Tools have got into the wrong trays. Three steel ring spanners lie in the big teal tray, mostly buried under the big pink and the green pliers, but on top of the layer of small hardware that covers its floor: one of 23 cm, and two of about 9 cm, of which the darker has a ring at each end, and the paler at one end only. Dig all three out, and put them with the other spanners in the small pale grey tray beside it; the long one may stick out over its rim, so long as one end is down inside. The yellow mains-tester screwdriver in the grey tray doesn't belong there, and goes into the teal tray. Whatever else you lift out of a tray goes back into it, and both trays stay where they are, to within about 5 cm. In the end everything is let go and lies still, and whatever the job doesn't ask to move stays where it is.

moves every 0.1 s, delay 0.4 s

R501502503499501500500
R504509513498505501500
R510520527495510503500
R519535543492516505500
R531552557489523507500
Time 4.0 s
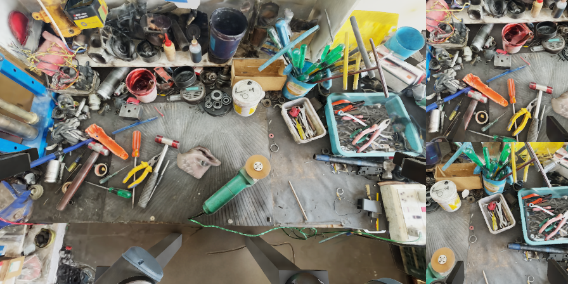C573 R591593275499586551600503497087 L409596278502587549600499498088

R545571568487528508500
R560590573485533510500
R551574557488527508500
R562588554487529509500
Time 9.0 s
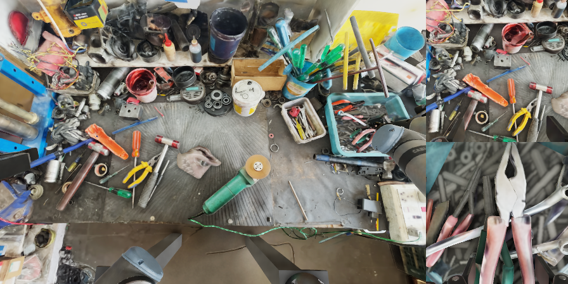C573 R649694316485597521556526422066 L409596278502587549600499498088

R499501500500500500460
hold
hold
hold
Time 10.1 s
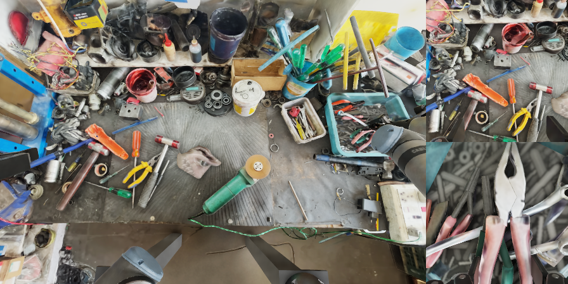C573 R649694316485597521556526421057 L409596278502587549600499498088

R496477511497506501490
R495476513496507501490
R495479512497507501490
R496483509498505500490
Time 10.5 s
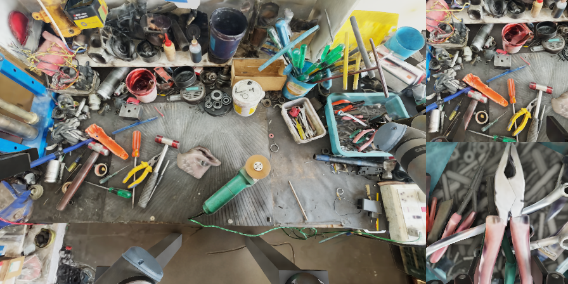C573 R648691316485597520556525421057 L409596278502587549600499498088

R497488506499503500490
R499492504
R499494503
R500495502
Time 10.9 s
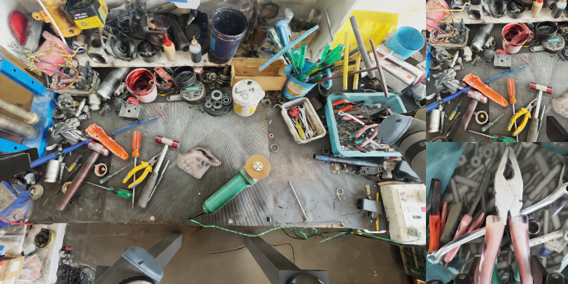C573 R647686319485597517551523417057 L409596278502587549600499498088

R500496502
R500496501
R500497501
hold
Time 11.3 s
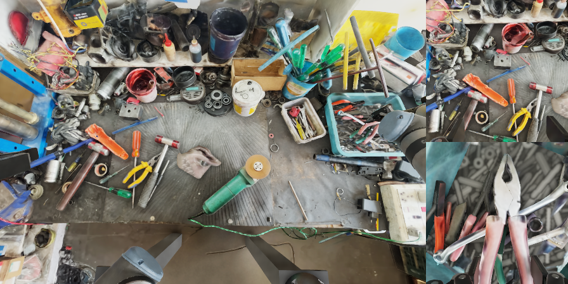C573 R646685320485598517550522416057 L409596278502587549600499498088

hold
hold
hold
hold
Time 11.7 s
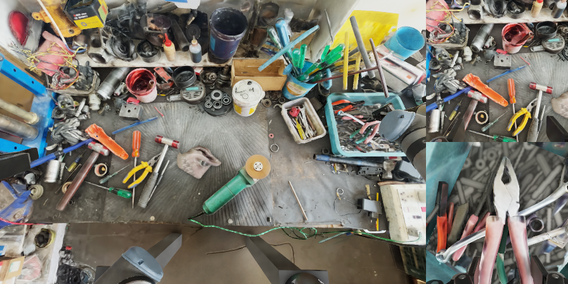C573 R646684320485597517550522416057 L409596278502587549600499498088

R500501501500501500490
R501501505499505500490
R502501512498512500490
R503502520497519500490
R504503527496526500490
R504503532496531500490
R504503537496536500490
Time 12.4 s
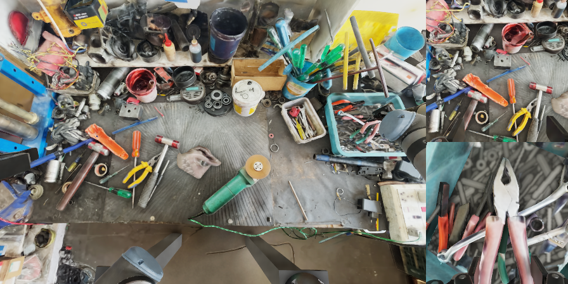C573 R646683321486597517548522415057 L409596278502587549600499498088

R504503539497538500490
R503503540497539500460
R502503538498538500460
R502503535498534500462
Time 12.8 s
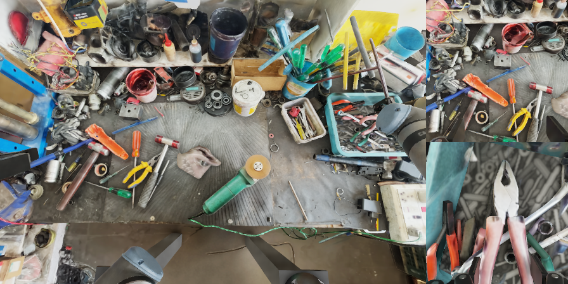C573 R647683327489598518531520407054 L409596278502587549600499498088

R501503529499529500468
R501503522499522500474
R500503514500514500485
R500502508500509500500
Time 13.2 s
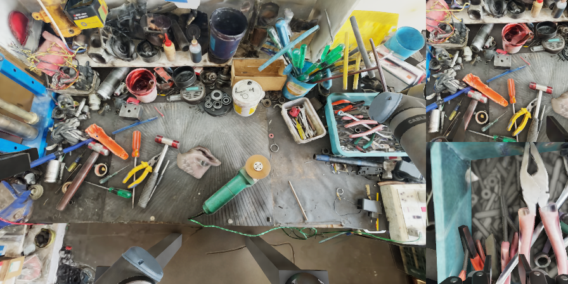C573 R648684335494598518504518402032 L409596278502587549600499498088

R500502504500504500500
R501502502
R501502500
R501502500
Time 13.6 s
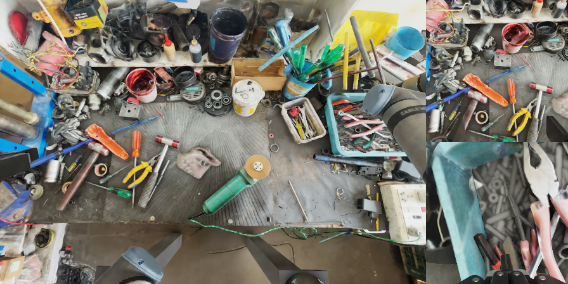C573 R648684342498598518481518403000 L409596278502587549600499498088

R501502500
R501502499
hold
hold
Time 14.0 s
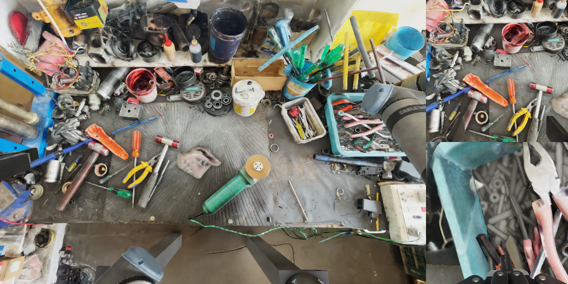C573 R648684343499598519478518404000 L409596278502587549600499498088

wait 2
R502501494498496500540
R504501488496492500540
R505502483494488500540
R506501480494486500540
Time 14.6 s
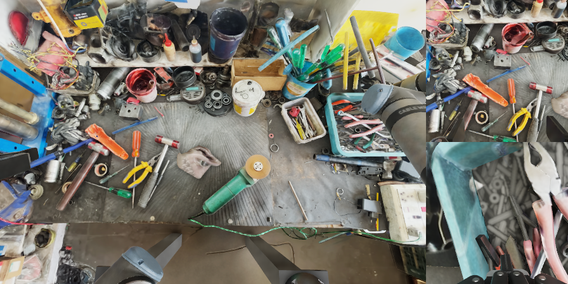C573 R648684343499598518478518404000 L409596278502587549600499498088

R507500480494485500540
R507499481494485499539
R506499483495487499525
R505499484495488499522
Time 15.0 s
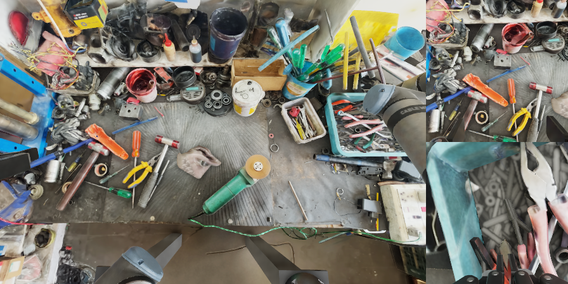C573 R649685340498599515484515402015 L409596278502587549600499498088

R505498486496489499518
R505498487496490500507
R505498488497491500500
R504498489497491500500
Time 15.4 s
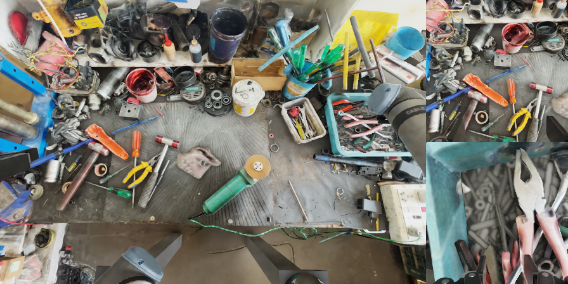C573 R650686336497599510496510401049 L409596278502587549600499498088

R504498491497492500500
R503498492498493500500
R503497493498494500500
R503497494498495500500
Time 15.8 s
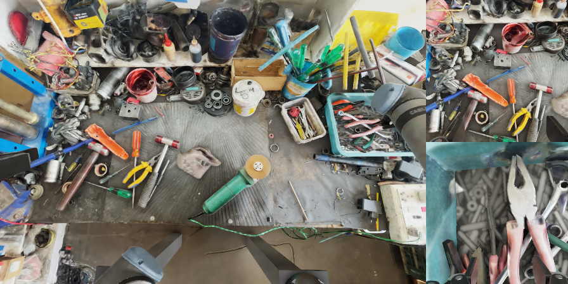C573 R652686332496600506504506400062 L409596278502587549600499498088

R502497494498495499500
R502497495499496499500
R502498495499496499500
R502498496499496500500
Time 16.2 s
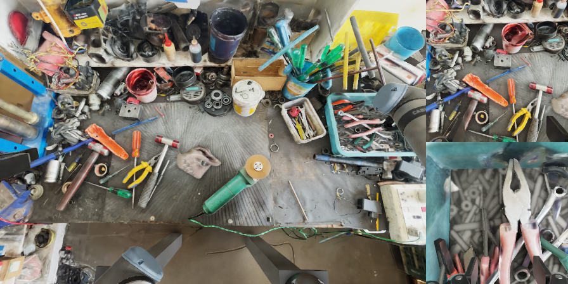C573 R652687330496600503510504401062 L409596278502587549600499498088

R501499495499497500500
R501498496499497500500
R501498496499497500500
R501498496499497500500
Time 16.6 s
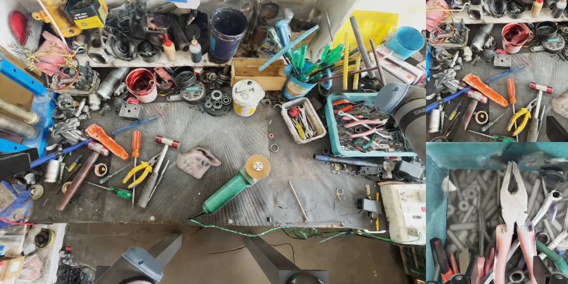C573 R653686329497600502514502401062 L409596278502587549600499498088

R502498496499497500500
R502498496499497500500
R502498496499497500500
R501498496499497500500
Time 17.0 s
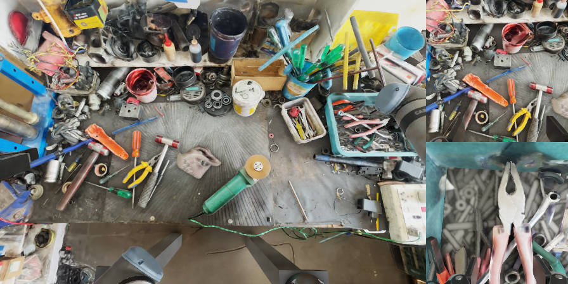C573 R653687328496600501517502401062 L409596278502587549600499498088

R501497497499497500500
R501497497
R501497498
R501497499
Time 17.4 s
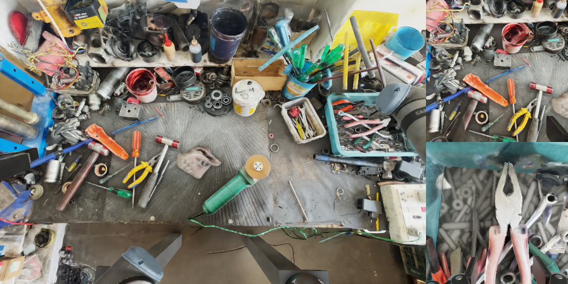C573 R654687326496600500519500402062 L409596278502587549600499498088

R501497500
R500497500
R500497501
R500498501
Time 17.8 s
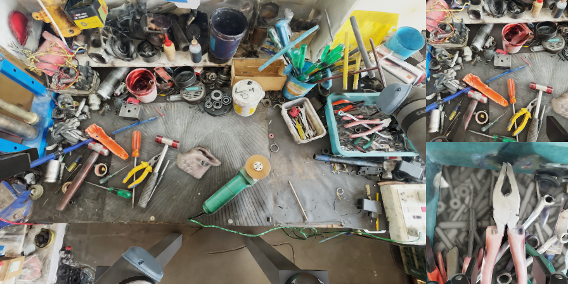C573 R654687325496600499521499402062 L409596278502587549600499498088

hold
hold
hold
hold
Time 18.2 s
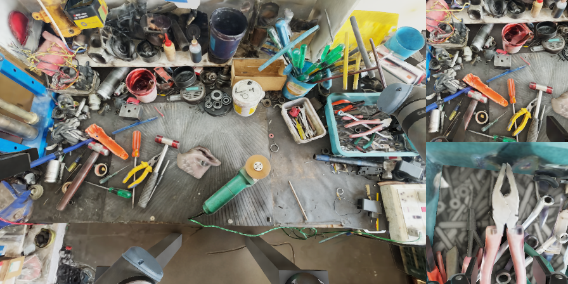C573 R654686325496600499522499402062 L409596278502587549600499498088

hold
R500506500500500498500
R501512501501500496500
R502517501501499494500
R501521501501499493500
R501522500501499493500
R501521500501499494500
R501516500501500496500
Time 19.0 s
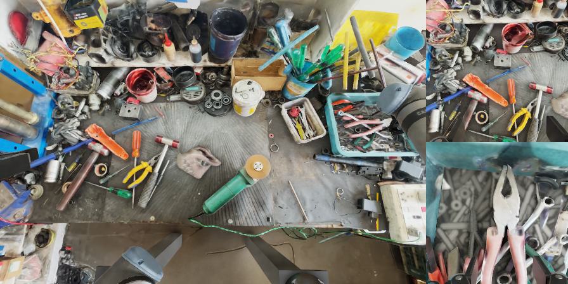C573 R655687326498600499522500402062 L409596278502587549600499498088

R500514500
R500512499
R499509499500500499460
R499507499500500500460
